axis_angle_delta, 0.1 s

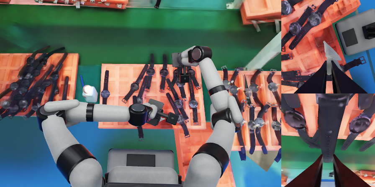R 579 -166 102, 34 4 -94, -12 99 0, 19. L 283 -57 140, 0 -28 -96, -94 33 -10, 8. Camera 53 15 1171, 31 1 -95, 4 -100 1

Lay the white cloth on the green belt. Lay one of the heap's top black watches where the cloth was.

right position: 0.0 -0.4 0.1; rotation: -0.89 -0.03 -0.46 0.7; gripper: 1.1
left position: 0.0 0.3 0.1; rotation: 0.42 0.50 0.76 1.3; gripper: 0.1
